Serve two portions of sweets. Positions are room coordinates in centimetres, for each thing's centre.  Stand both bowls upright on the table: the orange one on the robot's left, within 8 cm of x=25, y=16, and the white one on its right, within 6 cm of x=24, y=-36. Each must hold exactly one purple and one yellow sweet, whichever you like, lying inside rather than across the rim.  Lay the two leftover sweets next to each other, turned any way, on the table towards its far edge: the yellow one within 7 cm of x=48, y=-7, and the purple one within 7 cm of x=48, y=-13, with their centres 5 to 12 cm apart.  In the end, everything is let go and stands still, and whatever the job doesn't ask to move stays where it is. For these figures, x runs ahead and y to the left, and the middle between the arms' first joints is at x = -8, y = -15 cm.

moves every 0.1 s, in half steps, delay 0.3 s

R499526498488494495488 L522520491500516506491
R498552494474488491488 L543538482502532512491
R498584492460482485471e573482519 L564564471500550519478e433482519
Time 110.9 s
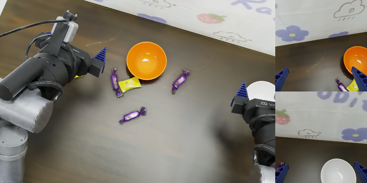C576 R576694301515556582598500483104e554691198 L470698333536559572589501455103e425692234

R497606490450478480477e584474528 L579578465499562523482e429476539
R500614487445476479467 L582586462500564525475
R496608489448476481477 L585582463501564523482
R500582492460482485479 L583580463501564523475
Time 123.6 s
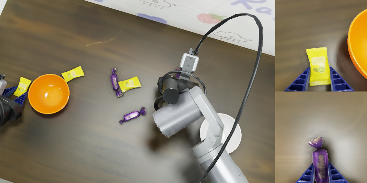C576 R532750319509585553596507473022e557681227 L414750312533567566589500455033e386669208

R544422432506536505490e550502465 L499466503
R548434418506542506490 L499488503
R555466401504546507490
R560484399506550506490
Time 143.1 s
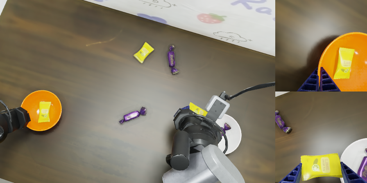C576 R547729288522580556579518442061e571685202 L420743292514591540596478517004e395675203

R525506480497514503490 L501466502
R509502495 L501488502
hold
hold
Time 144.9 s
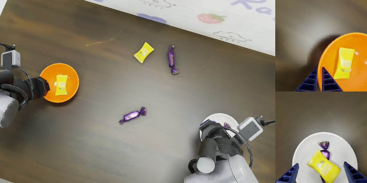C576 R559728278529584546565518426072e572685195 L431744313514590540596478516021e399683226

R497490505 L497444490
L521428481509512503510
L549426468516522503511
L591456457525538505527e512504452
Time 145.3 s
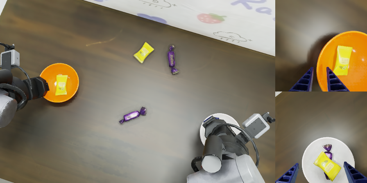C576 R559723279529583547565519426072e572685198 L431738312515591540596477516023e398682225

L619486452532550509522e525510440
L637498442530554507531
L636498445530554507522
L632512446529552506531
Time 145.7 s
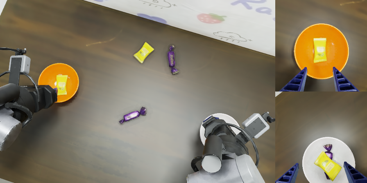C576 R559723279529583547565519426072e572685198 L447729305522583551598482487053e399681218

L627528445529550506521
L593542456518536505518
Re511494503 L563546468509524503509
Re511494503 L527526487505512503505
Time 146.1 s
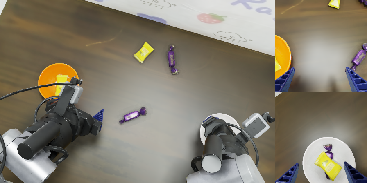C576 R559723279529583547565519426072e572685198 L475730295538571559586497448093e402682210

L509510495
hold
hold
hold
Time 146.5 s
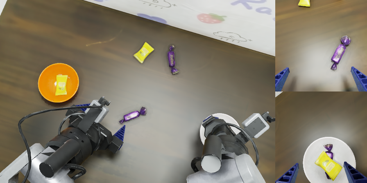C576 R559723279529583547565519426072e573684199 L482736291543570557580500440102e404683208

hold
hold
hold
L515504500495510506484
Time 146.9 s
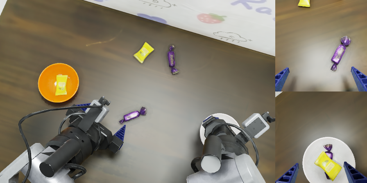C576 R559723279529583547565519426072e573684199 L482736291543570557580500440102e404683209

L529508497491520511484
L545512503485528517463
L555516502480534523471
L546508506486528517472
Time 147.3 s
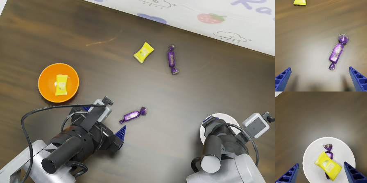C576 R559723279529583547565519426072e573684199 L485737290545573551575501434088e406685216

L535506506491520511485
L515506502495510506492
L505500503
hold
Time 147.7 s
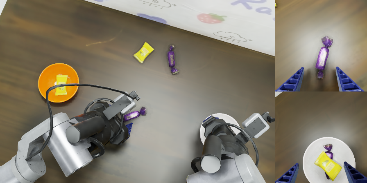C576 R559723279529583547565519426072e573684199 L494740290543584533560501420047e411688232

hold
hold
L503522503
L508544506498498501500
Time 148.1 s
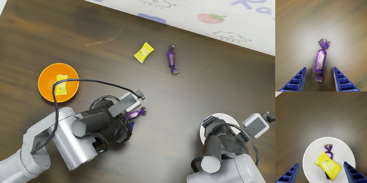C576 R559723279529583547565519426072e573684199 L495740291543584532559501419046e413689235

L509550503
L508542506
L506526505
L503514501
L503504501500500500460
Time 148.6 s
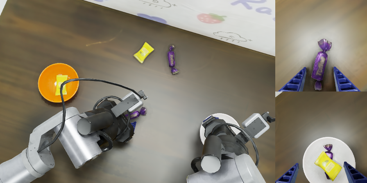C576 R559723279529583547565519426072e573684199 L497749292543585532560500420046e414689235

L502500499500500500460
L502498499500500500469
L502498499500500500480
L502474499500500500480
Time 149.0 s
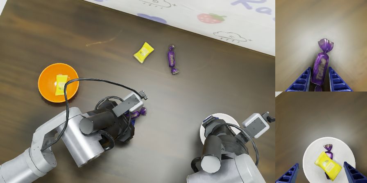C576 R559723279529583547565519426072e573684199 L497751292542585531560500420021e415689235

L503450501500500500480
L471422520502486499490
L435406533502472499490
L407418544502462499490
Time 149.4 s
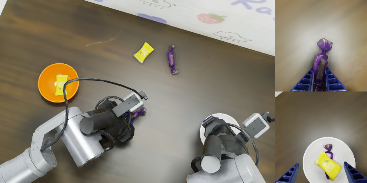C576 R559723279529583547565519426072e573684199 L497746292542585531559500420020e414689235

L392436549502454499490
L378468551502450499490
L374488552502448499490
L369502552500448500490
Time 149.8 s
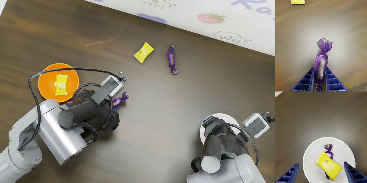C576 R559723279529583547565519426072e573684199 L479730300532585541579500439020e410688234

L372506553500448500490
L403522539501462502490
L435532527501474502490
L469522510500486500490
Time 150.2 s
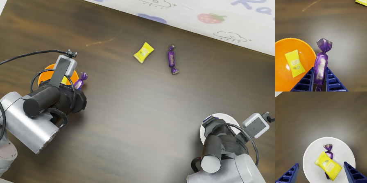C576 R559723279529583547565519426072e573684199 L452729311515585551596500472020e405686229

L488506502
hold
hold
hold
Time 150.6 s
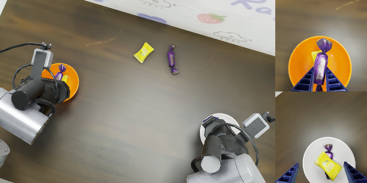C576 R559723279529583547565519426072e573684199 L444733314508585552599501483020e404686227

hold
L499522504
L499544504
L499550496
L499540496
L499522498497500499514
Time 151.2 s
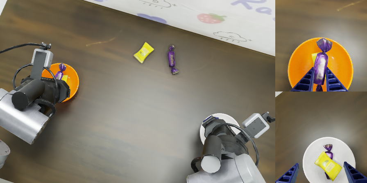C576 R559723279529583547565519426072e573684199 L444737316508584553599501484020e405686226

L501508497497500499513
L500484500500500500510
L500468500
L501436502500488500516
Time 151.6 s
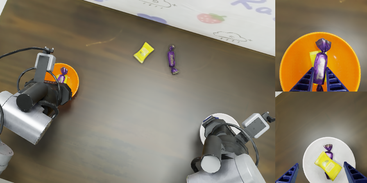C576 R559723279529583547565519426072e573684199 L444742315509585552599500484031e405686225

L501414502500476500516
L506426506502474499520
L504450505502476499513
L505476503502488499507
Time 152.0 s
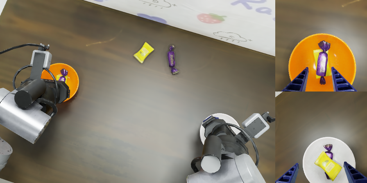C576 R559723279529583547565519426072e573684199 L443731315503585552600500494046e407687228

L504492501
hold
hold
hold
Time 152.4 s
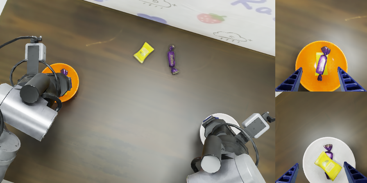C576 R559723279529583547565519426072e573684199 L443724315498585553600500504059e411689232

hold
hold
hold
hold
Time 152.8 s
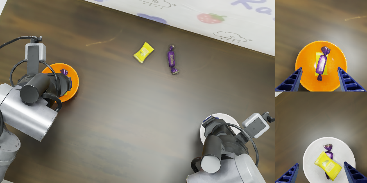C576 R559723279529583547565519426072e573684199 L443724315498585553600500504059e411689232

hold
hold
hold
hold
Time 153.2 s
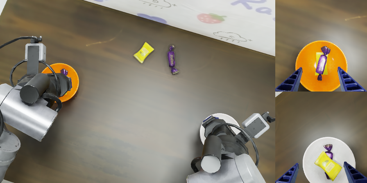C576 R559723279529583547565519426072e573684199 L443724315497585553600500504059e411689232

hold
hold
hold
hold
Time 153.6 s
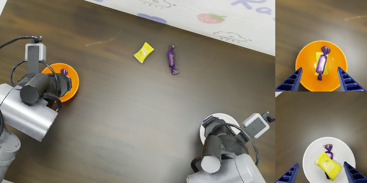C576 R559723279529583547565519426072e573684199 L443724315497585553600500504059e411689232

done
